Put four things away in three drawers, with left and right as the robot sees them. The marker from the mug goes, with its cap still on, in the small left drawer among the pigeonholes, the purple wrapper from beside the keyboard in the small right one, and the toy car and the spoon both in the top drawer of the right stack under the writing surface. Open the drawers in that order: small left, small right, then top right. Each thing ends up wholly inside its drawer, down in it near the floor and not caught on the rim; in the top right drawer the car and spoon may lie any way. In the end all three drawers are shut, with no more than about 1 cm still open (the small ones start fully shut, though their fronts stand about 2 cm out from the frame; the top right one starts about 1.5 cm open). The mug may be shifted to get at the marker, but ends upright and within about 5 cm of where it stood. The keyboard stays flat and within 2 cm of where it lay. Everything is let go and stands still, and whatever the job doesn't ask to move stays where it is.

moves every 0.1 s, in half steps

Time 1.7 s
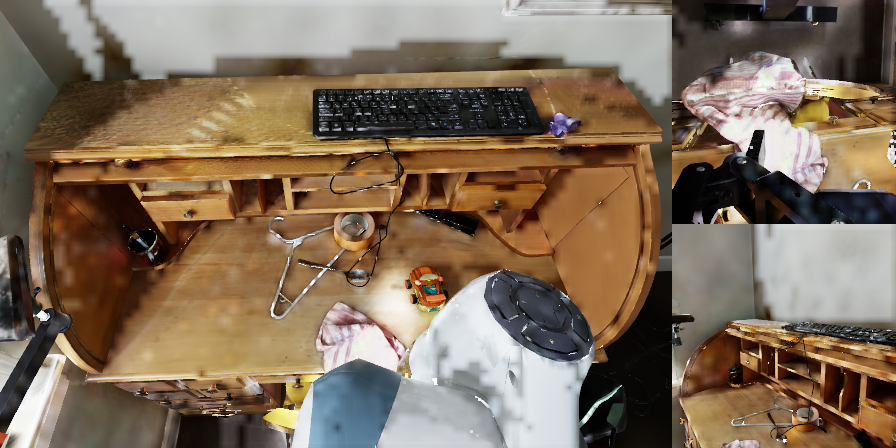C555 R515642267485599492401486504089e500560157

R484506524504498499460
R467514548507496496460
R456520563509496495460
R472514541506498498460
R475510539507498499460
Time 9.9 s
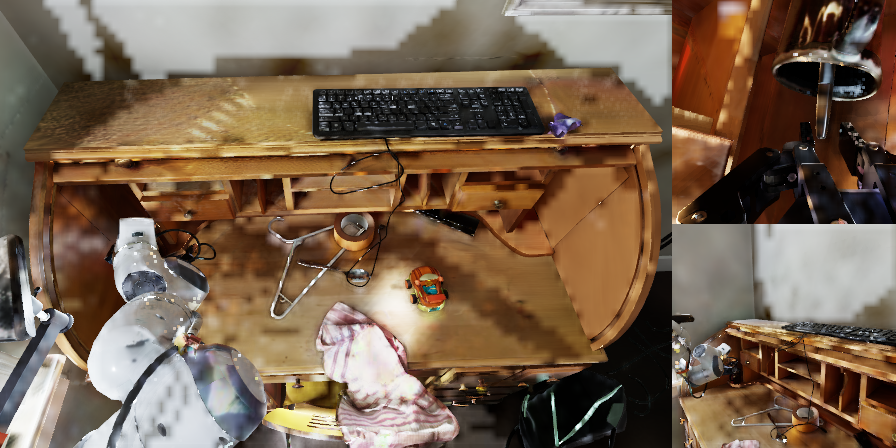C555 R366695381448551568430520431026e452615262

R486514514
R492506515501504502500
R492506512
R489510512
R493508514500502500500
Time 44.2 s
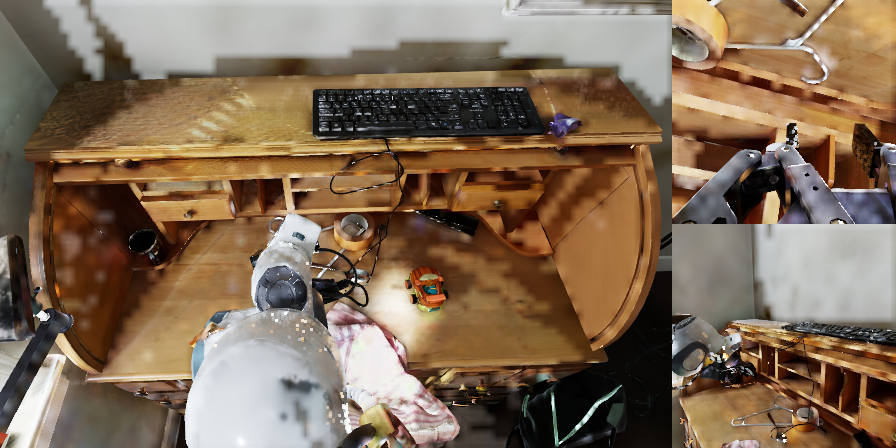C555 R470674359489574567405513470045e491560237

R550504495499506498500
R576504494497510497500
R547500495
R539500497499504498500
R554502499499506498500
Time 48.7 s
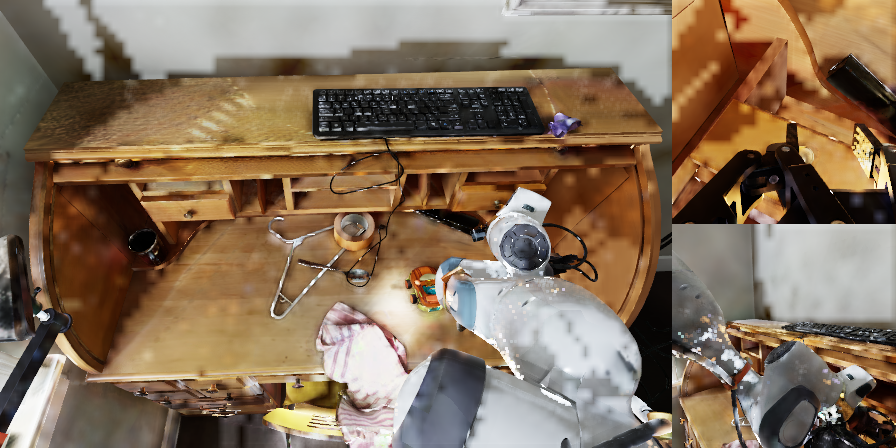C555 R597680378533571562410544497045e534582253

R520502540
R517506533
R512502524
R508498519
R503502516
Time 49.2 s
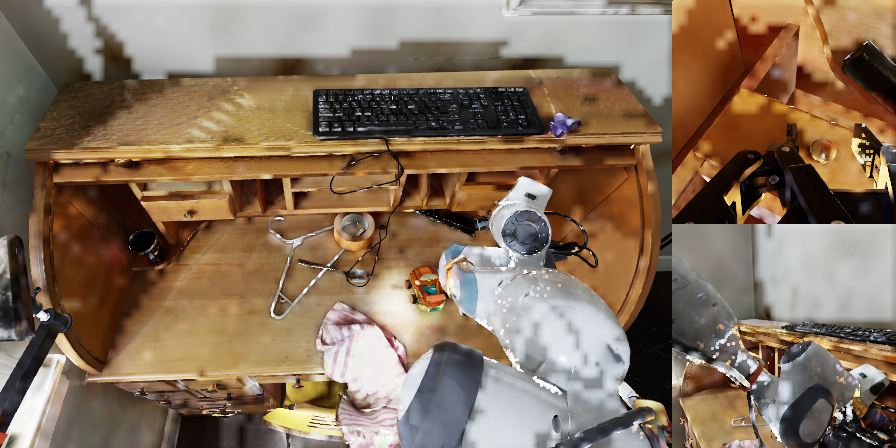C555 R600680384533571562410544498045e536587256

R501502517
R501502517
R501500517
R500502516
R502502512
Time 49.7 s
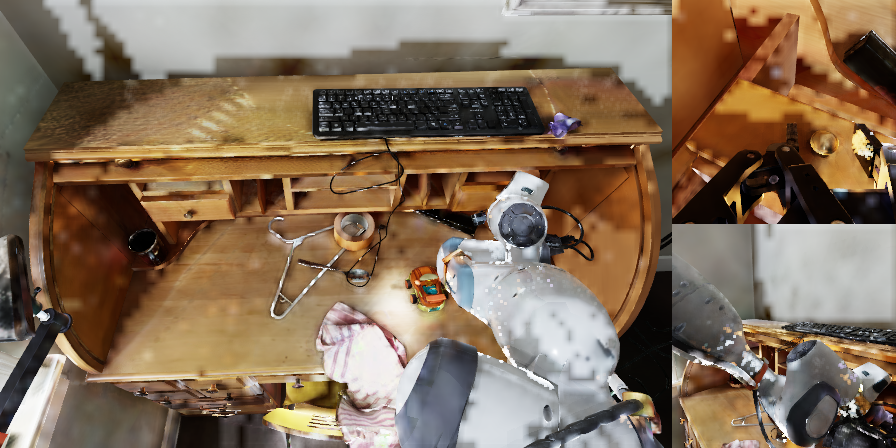C555 R600681388533571562410544498045e536590258

R502502506
hold
hold
hold
R500500500499498498460
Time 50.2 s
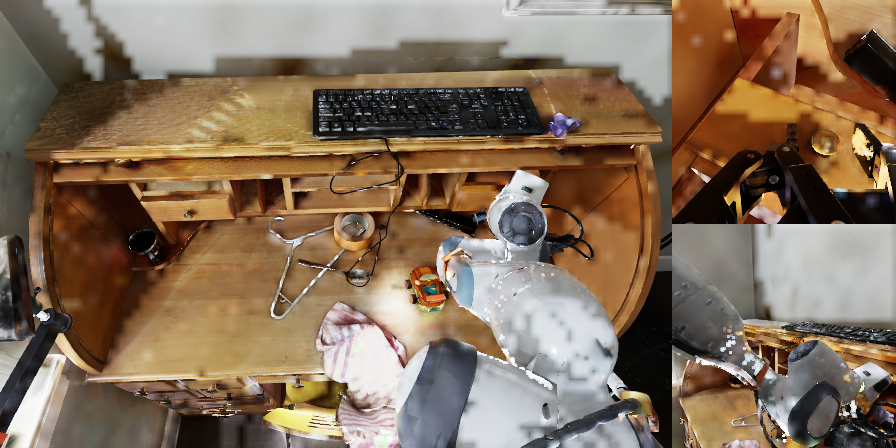C555 R600681388533571562411545497044e536590258

R500500500499498498460
R500500500500500500460
R500500500500500500468
R500500500500500500477
R502500499500500500479
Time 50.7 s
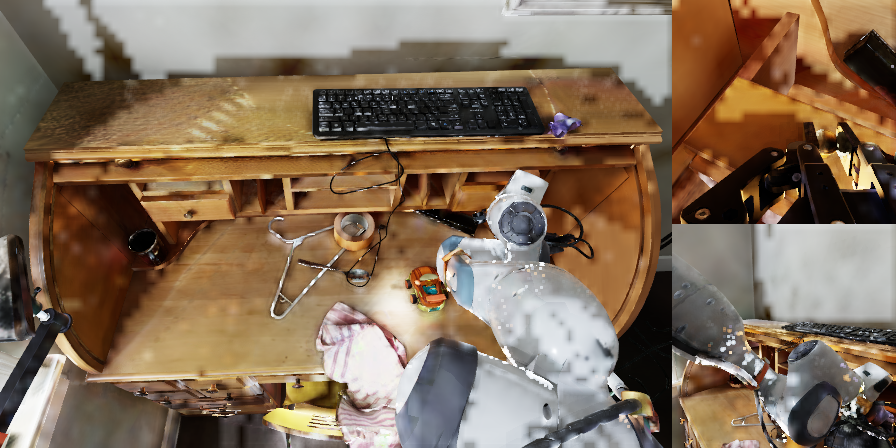C555 R600681388533571562411545497021e536590258

R502500499500500500479
R502500499500500500479
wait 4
R502500475
R503500448499500496490
R503500428
R503500428496502495490
R503500441
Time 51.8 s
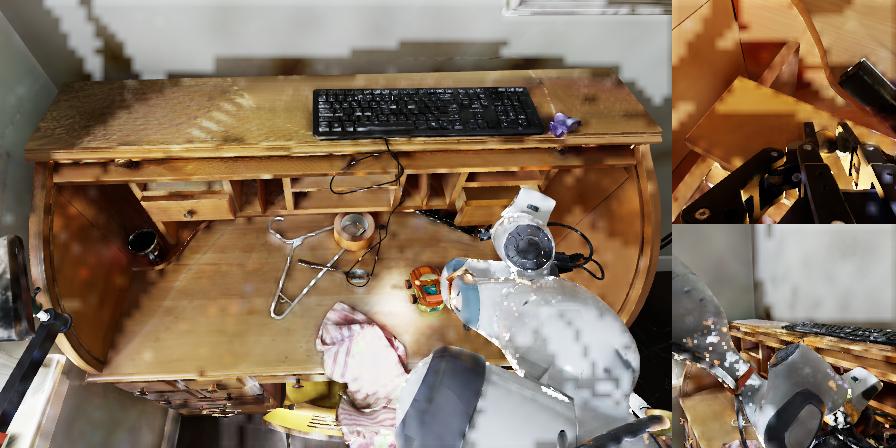C555 R600681376535571561411546497021e534583254

R502500449497502497490
R502500459
R501500476
R502500480
R502500480499500498490
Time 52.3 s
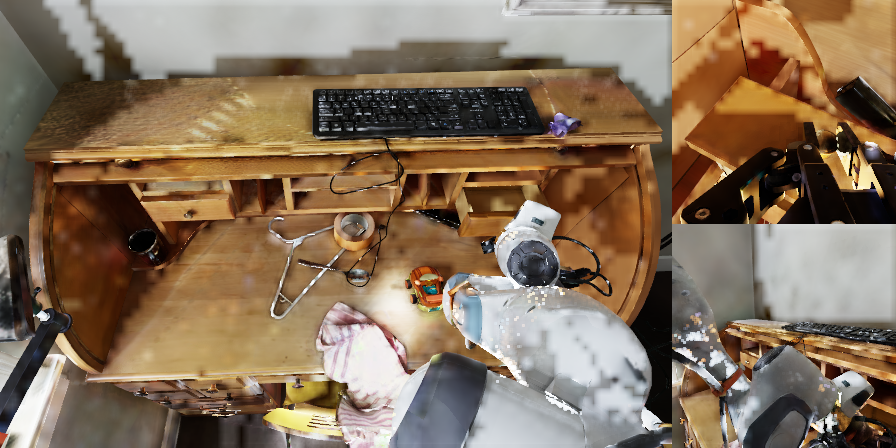C555 R601681368536571561412547497021e533579251

R501500476
R501500479
R502500483500500497490
R502500483
R502500483
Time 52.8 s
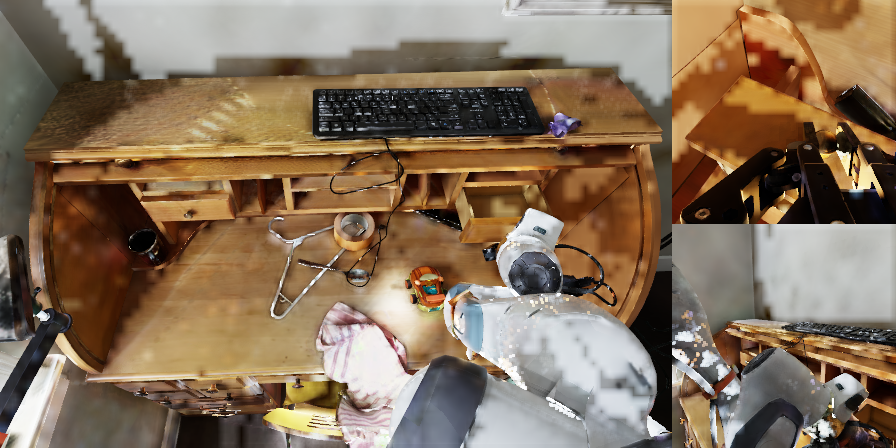C555 R601681364537570561412548497021e532577250

R501500486499502498490
R501500492
R501500494
hold
hold
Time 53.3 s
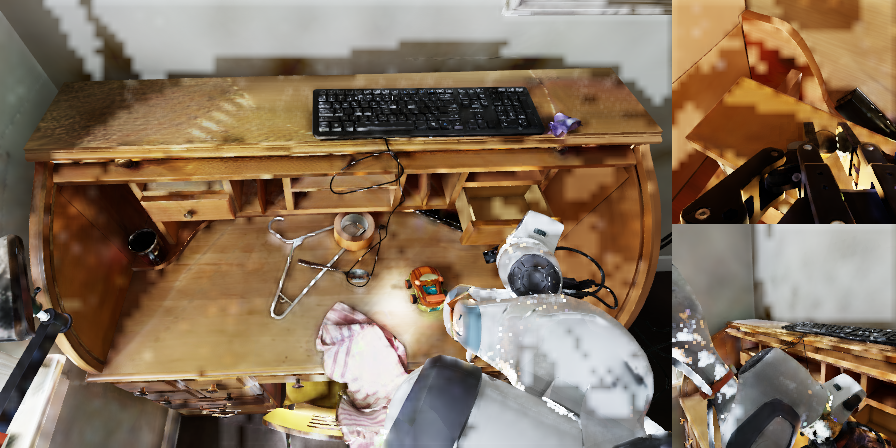C555 R601681363537571560413549497021e531576250

R500500497500500500540
R500500497500500500540
R502500499500500500540
R497498503500500500540
R497498503500500500540
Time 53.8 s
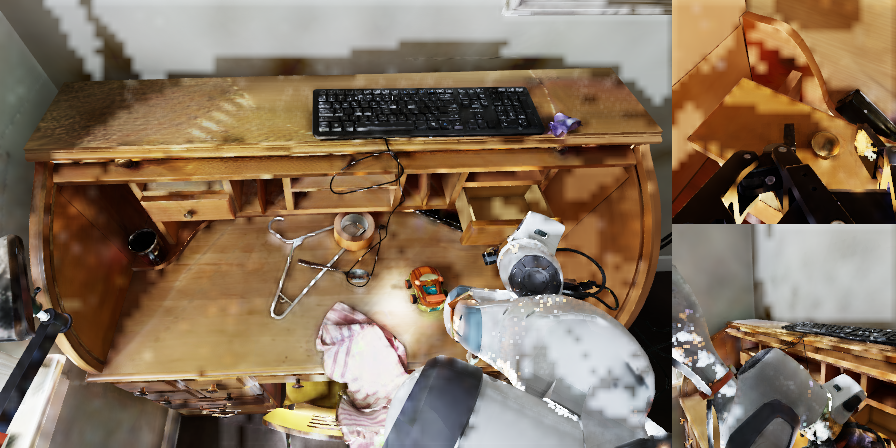C555 R601681362537570560413549497053e531576250

R498500501500500500533
R502500499499500498524
R500500500500500500515
R498500501500500500506
hold
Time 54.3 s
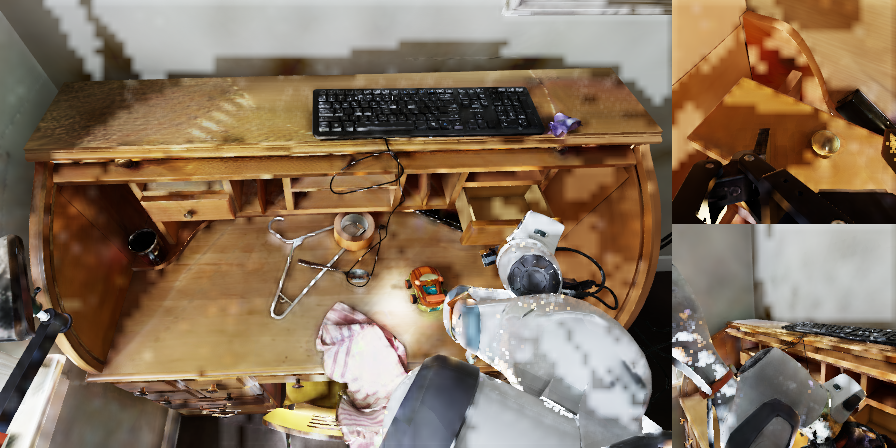C555 R601681362538570560413549497082e530575249

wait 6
R493472470501504504500
R487442441502510509500
R489410452504518517500
R493402488505524525500
R501404514505526525500
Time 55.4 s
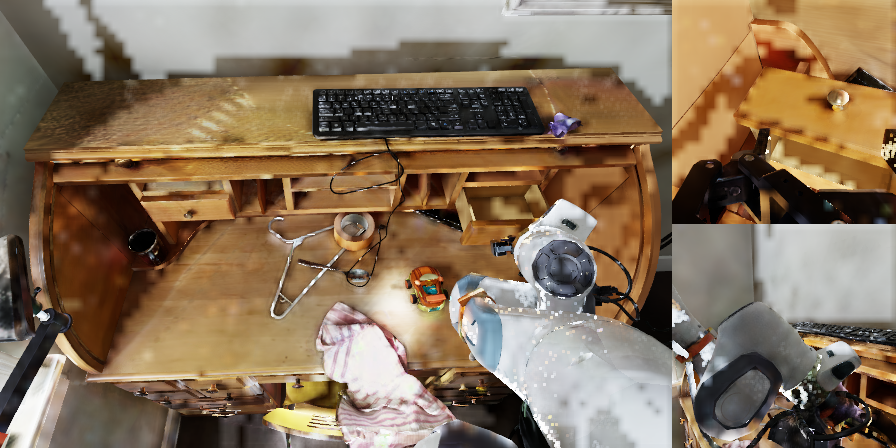C555 R600662356537573557408536513082e527564236

R504406507505528525500
R501402507506526526500
R503396510507522528500
R512396521513512528500
R517400530516502528500
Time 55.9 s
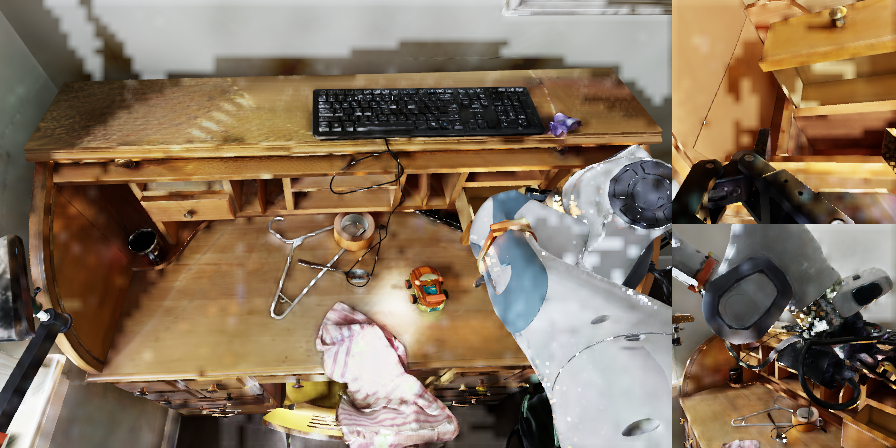C555 R601634359529577557406512533082e524559228

R523418541519486526500
R527432545519476520500
R528446547522472518500
R527450545523472515500
R523448546523470515500
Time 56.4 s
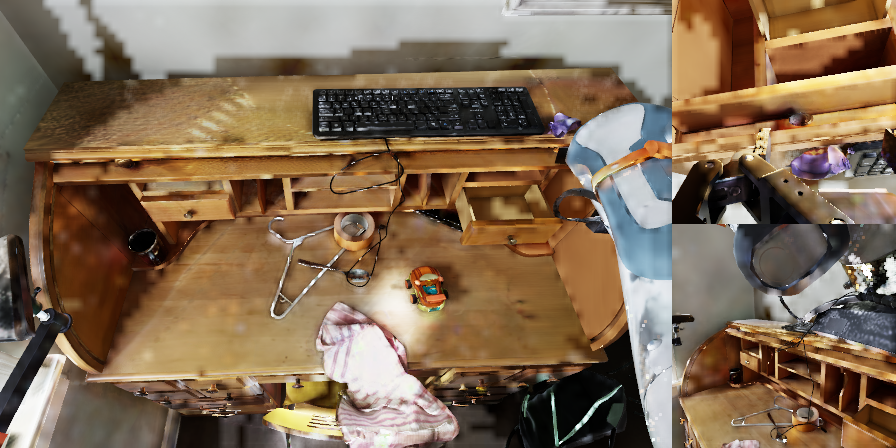C555 R608618369503568574401491512082e536565229

R526450544523470515500
R529450544523470515500
R529448544523472515500
R516470528513484510500
R506490511504496502500
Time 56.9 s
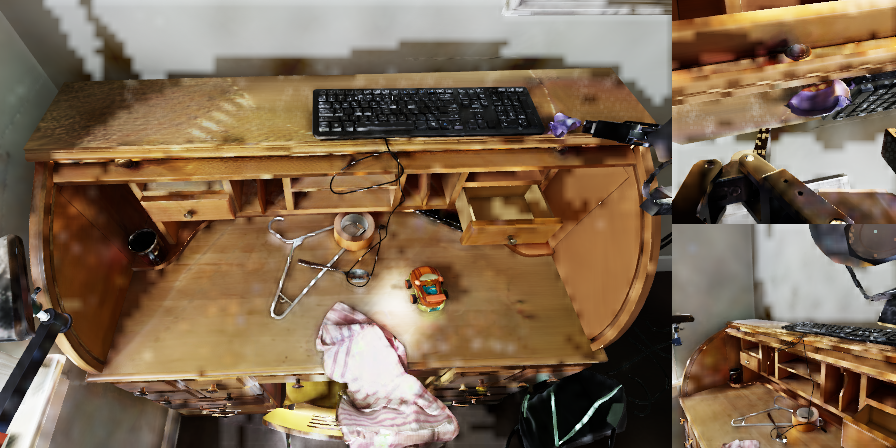C555 R614608378479554582403480489082e550578233

R496500501
hold
R506504498
R506502501
hold
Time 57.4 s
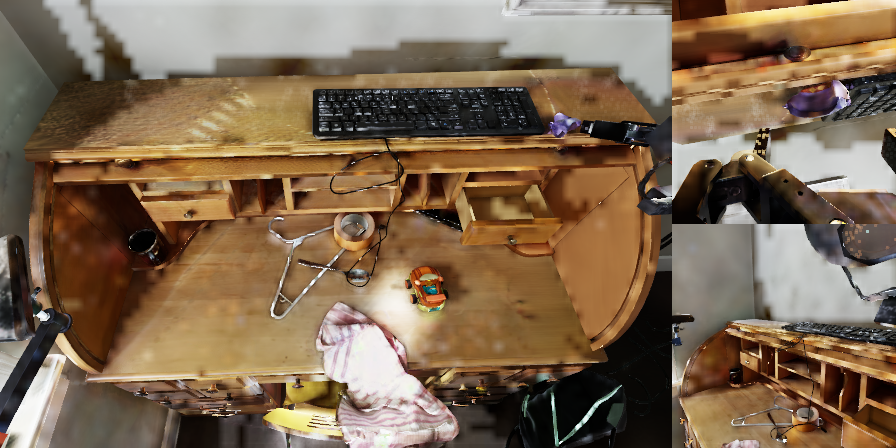C555 R613608378481555581402481489082e550577233

hold
hold
hold
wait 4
R496514517
R488528533
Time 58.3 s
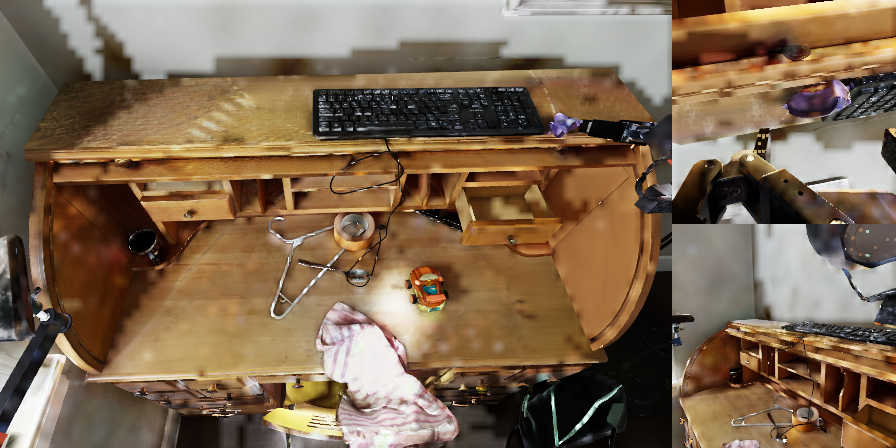C555 R612609380480555581402481489082e550578234

R487534544
R492526538
R497510518
R497510515
R497512515
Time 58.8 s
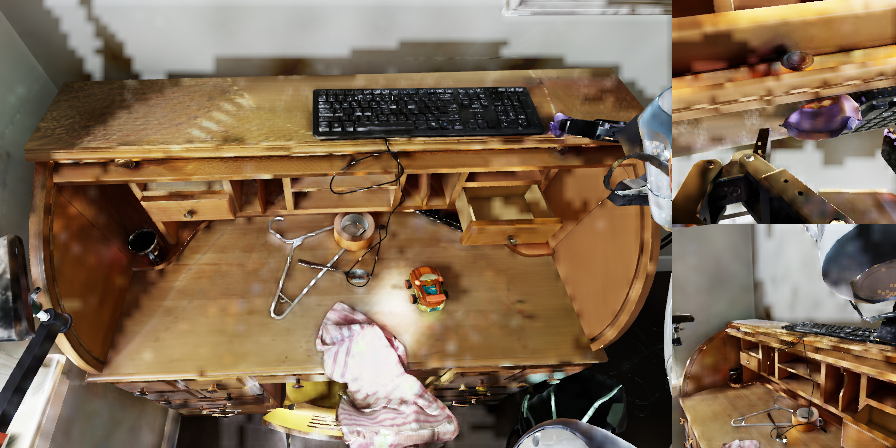C555 R610615387481555581402481489082e551583240

R497516521
R499508511
R501504507
R499504506
R496510511
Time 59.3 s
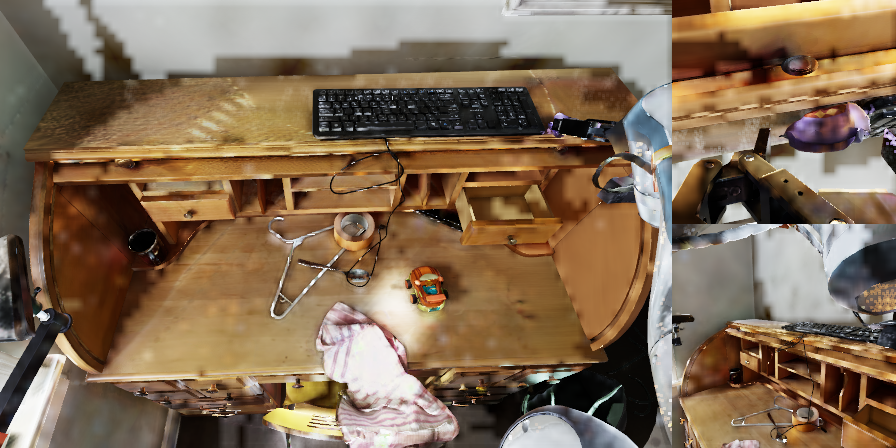C555 R609617391481555581402481489082e551586242

R497508513
R499506511
R499504508
R500502503
hold
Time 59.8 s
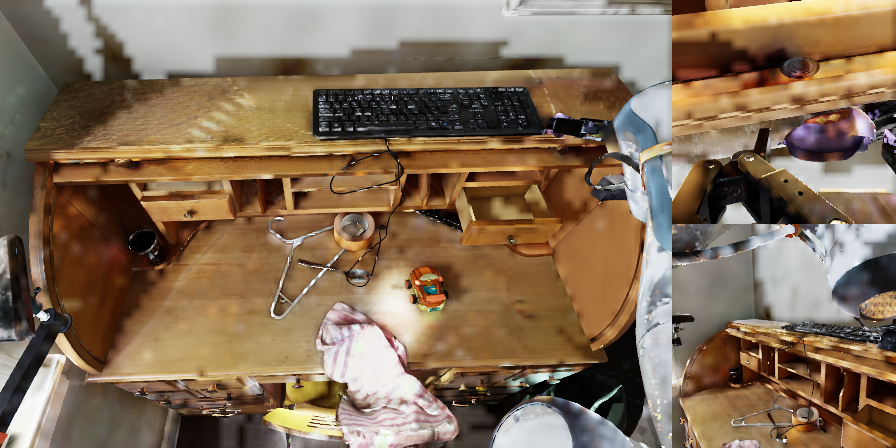C555 R609619393481555582402481489082e551588244

hold
hold
hold
R502500499501500502460
R500500500500500500460
R500500500500500500460
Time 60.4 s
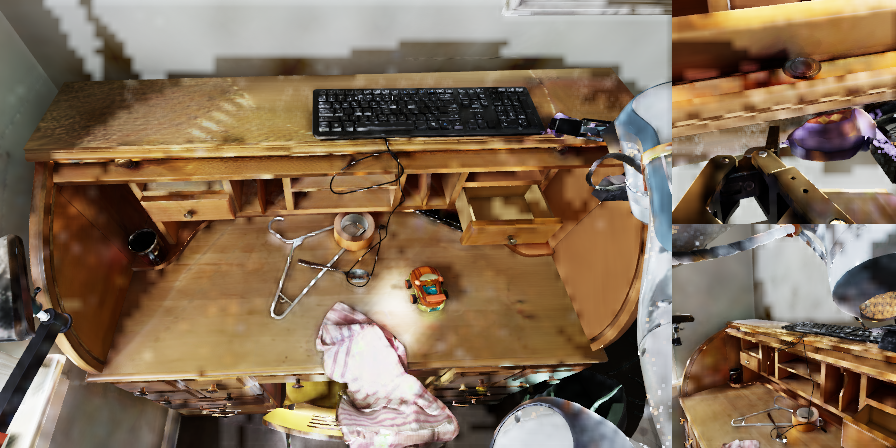C555 R609619393481555582402481490065e551588244

R498500501500500500460
R500500500500500500460
R500500500500500500463
R500500500500500500464
R500500500500500500465
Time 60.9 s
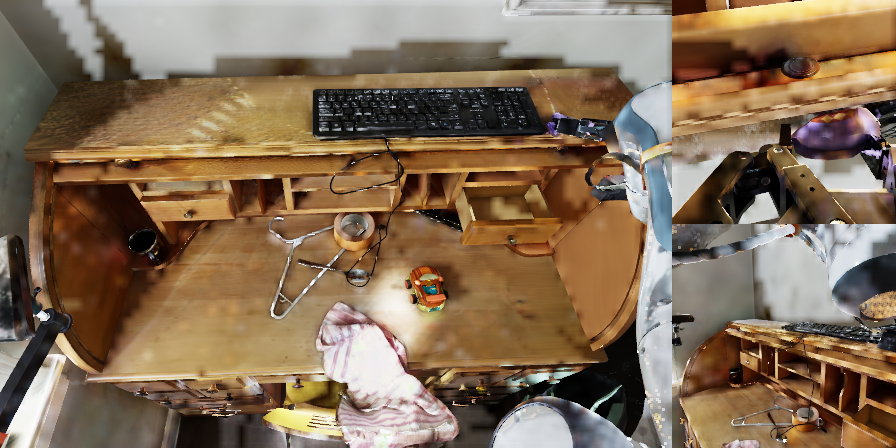C555 R609619393481555582402481490054e551587244

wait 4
R501486492
R501472486
R499464480
R496466483
R497484490
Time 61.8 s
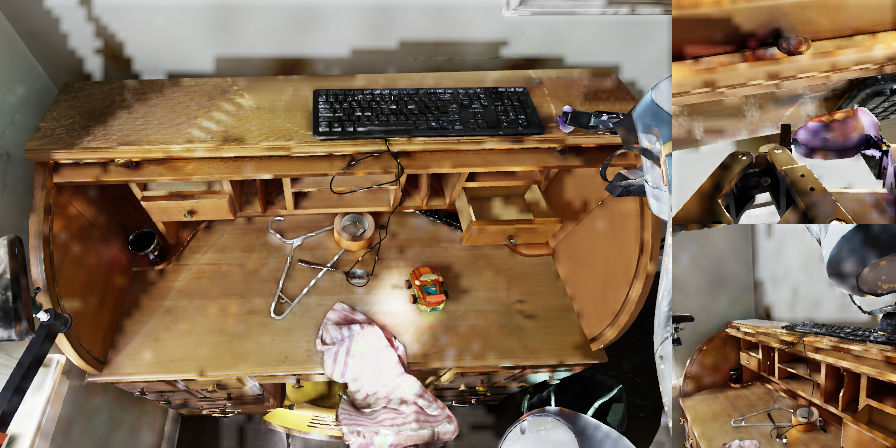C555 R609612389481555582402482490054e550584242

R497496497
hold
hold
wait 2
R493502472498500494490
R487506443494500489490
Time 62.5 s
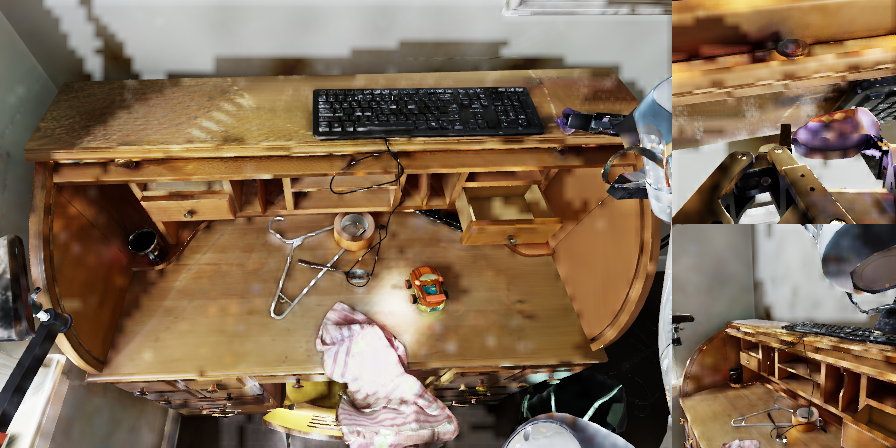C555 R609612388481555581402483489054e550583240

R479508421493502488490
R484506449495500491490
R487528462495502491490
R487546462491504489490
R484552446490506488490
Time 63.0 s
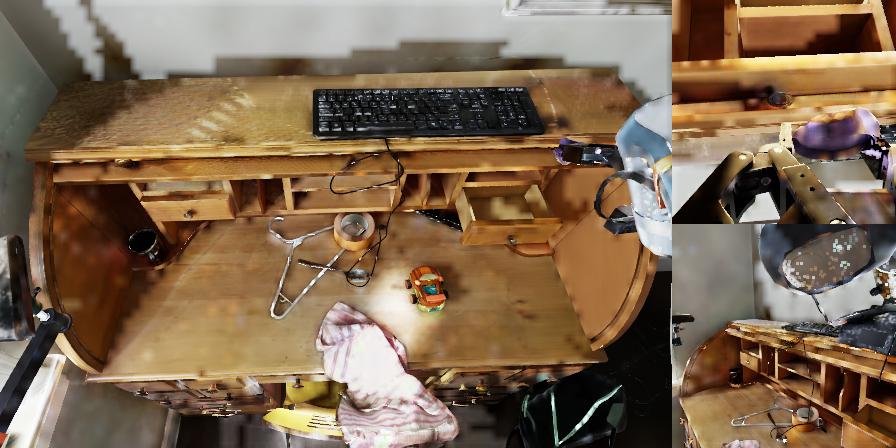C555 R605619373490563577401493492054e542569229

R481554461491506489490
R486566480491504492490
R490576490491506492490
R498546494493504495490
R495542494493504495490
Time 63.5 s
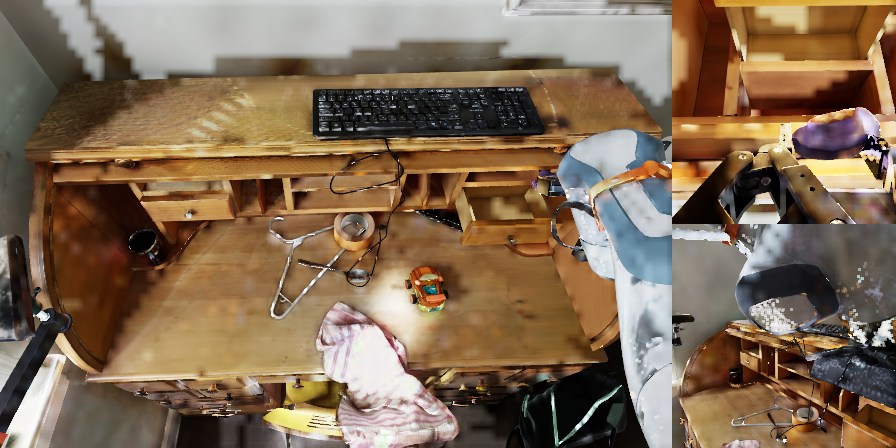C555 R602633368496569573400499496054e538565229

R494554492491504495490
R491576495489506493490
R494548499493504495490
R500542510495504497490
R501550517493502498490
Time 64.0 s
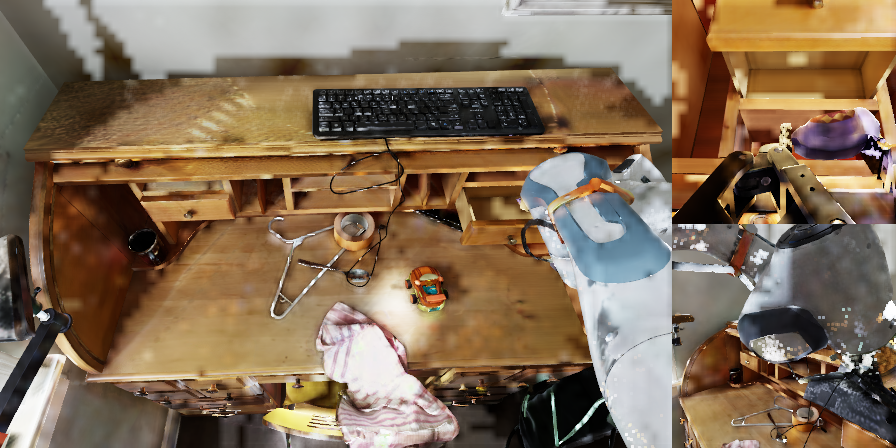C555 R600647368501573568400502499053e538567232

R497574528490502498490
R503546519493502498490
R505534522493502498490
R503540529493500501490
R499564543490500500490
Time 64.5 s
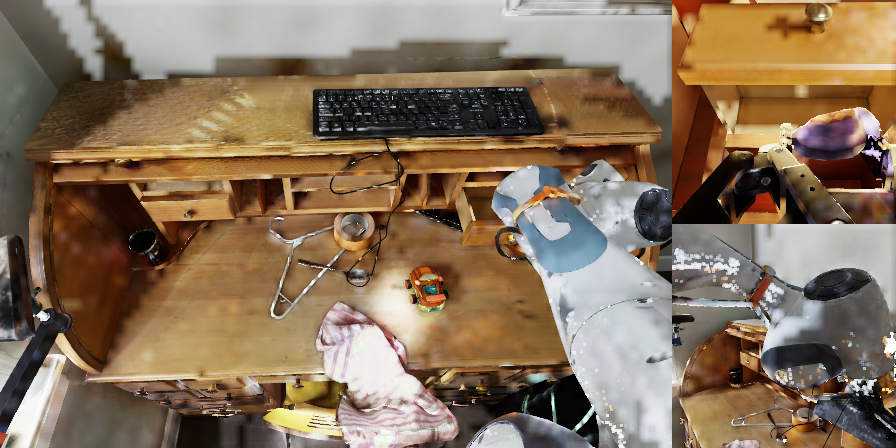C555 R599662375502578563400503499053e541575240

R506544529
R505532525
R502536522497500500490
R503546526494500499490
R504542523
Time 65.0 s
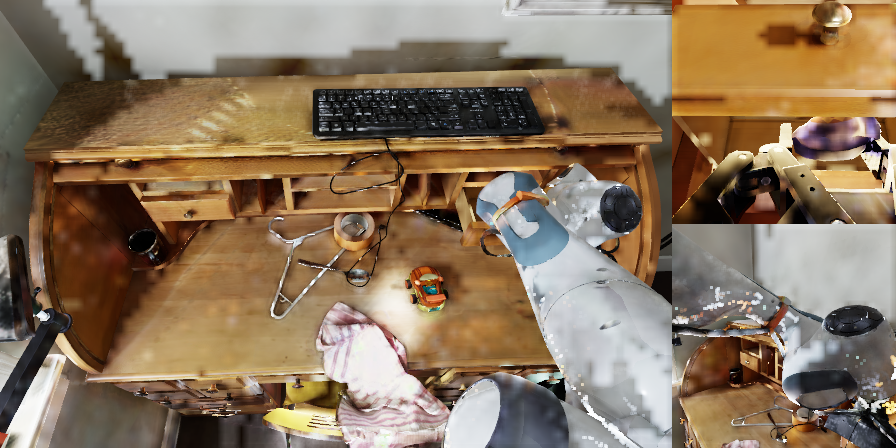C555 R599673382502580560400503499053e543584248

R505522519
R504518515
R504514507
R502510509
R502508509
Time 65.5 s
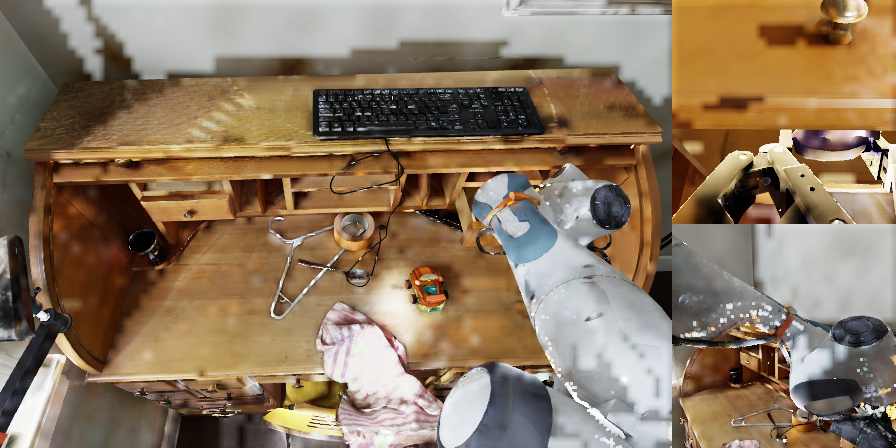C555 R599676385502580560400503499053e543588251

R502514509
R504516507
R505510509
R503510510
R502508506
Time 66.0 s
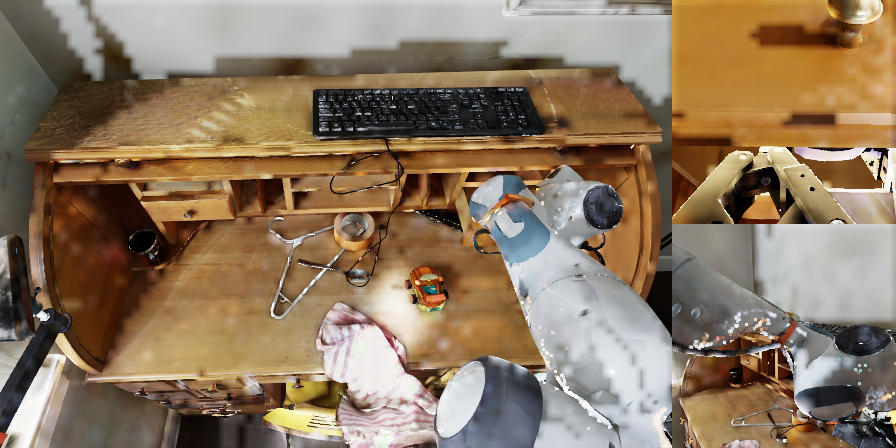C555 R599679388502580560400503499053e544591253

R501504502
hold
hold
hold
hold
R502500499500502500514
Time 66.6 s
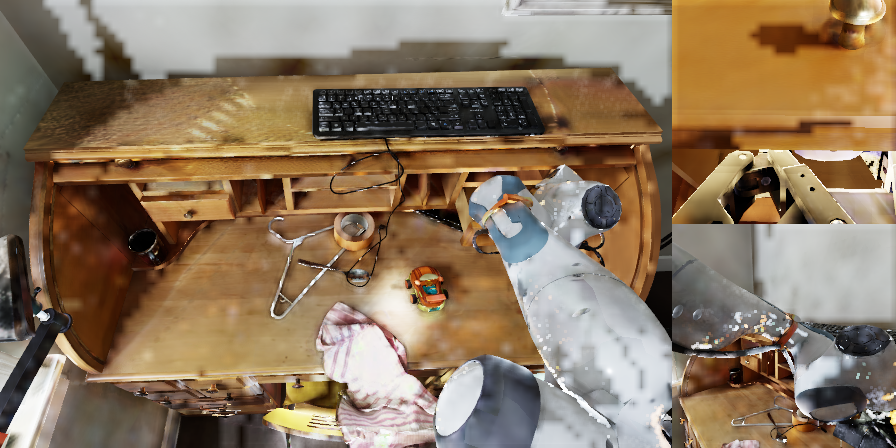C555 R599680388502580560400503499053e544592254

R502500499500502500514
R500500500500500500514
R499500498500500500508
hold
hold
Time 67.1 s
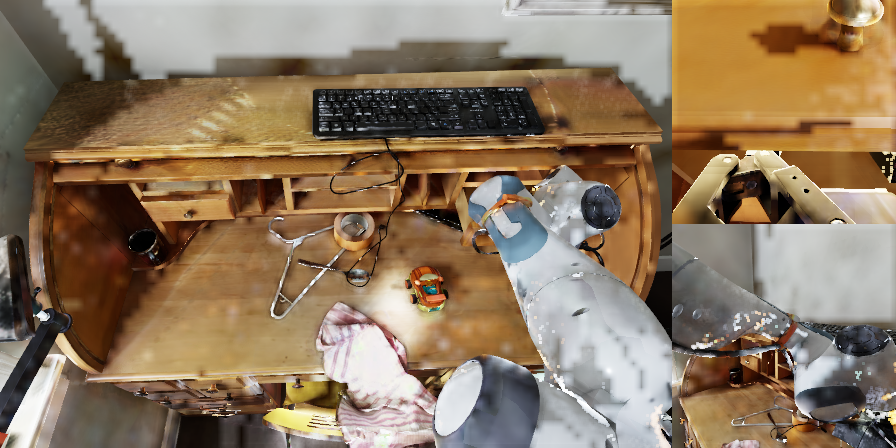C555 R599680388502580560400503500067e544591253

hold
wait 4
R499476483
R499450464
R496434451
R493440451
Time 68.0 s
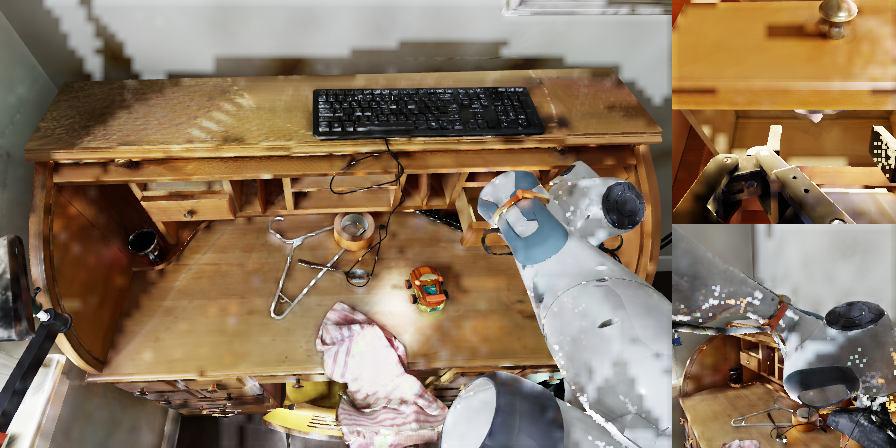C555 R600669381503580560400503500067e542582247

R495454447
R497456437
R500472443503498500500
R499488462
R501502476
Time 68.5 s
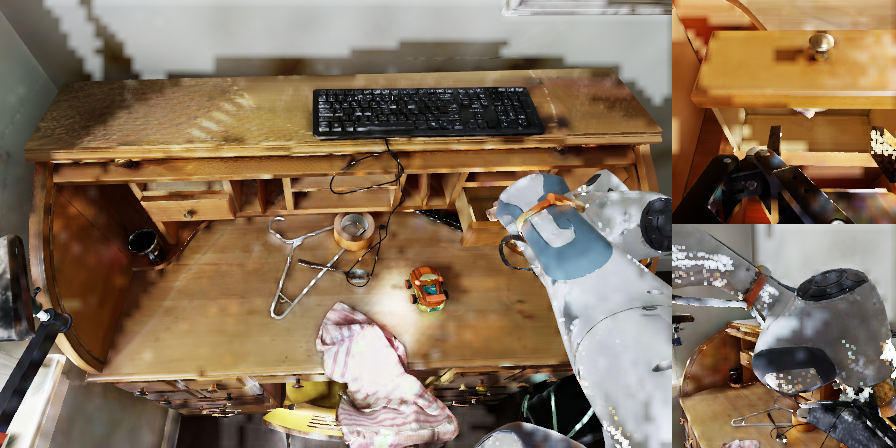C555 R600662368502579561400503500067e539572237

R500498482
R499492483
R500496487
R501500486502500499500
R501498486
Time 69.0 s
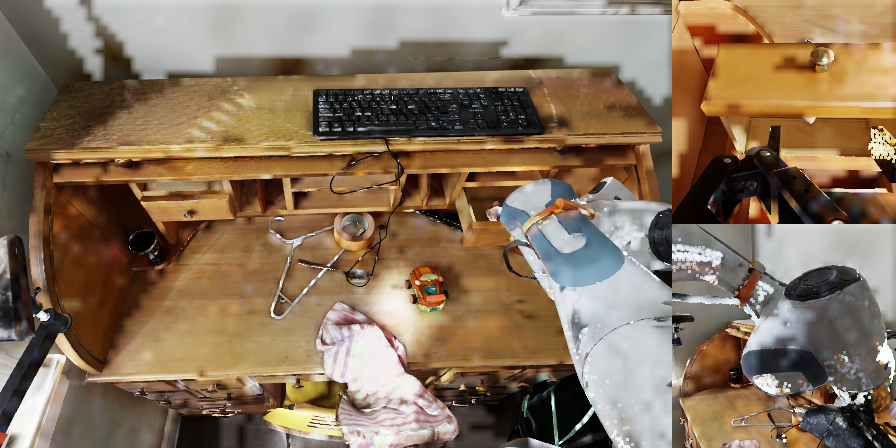C555 R600661364503579561400504500067e539570235

R499496486
R499496493
hold
hold
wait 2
R499528493506500501500
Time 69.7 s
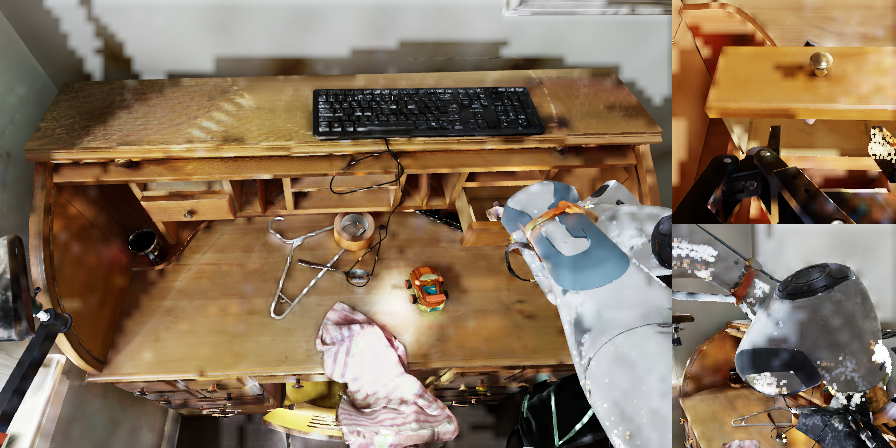C555 R600661362503579562400504500067e539569234

R502558483510500500500
R506562482509502498500
R502554506512500498500
R496548527516498500500
R503548519514500499500
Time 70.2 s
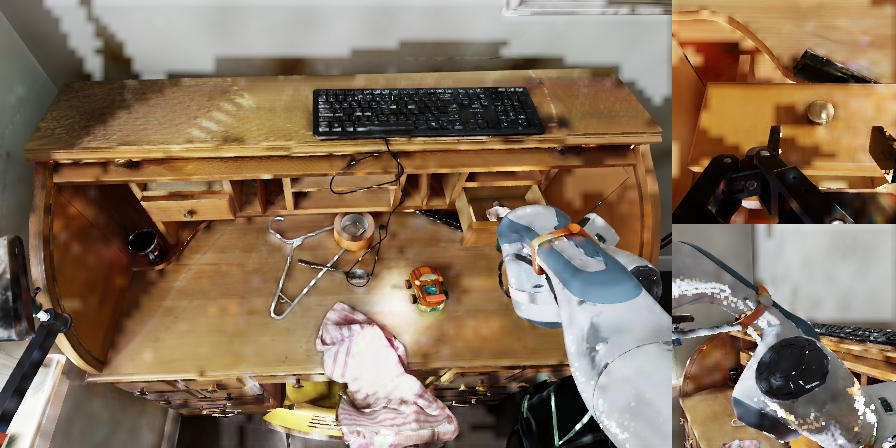C555 R600677362503572569400504500067e548576234

R507526536506502498500
R497494562
R491492580
R500506572
R508506563
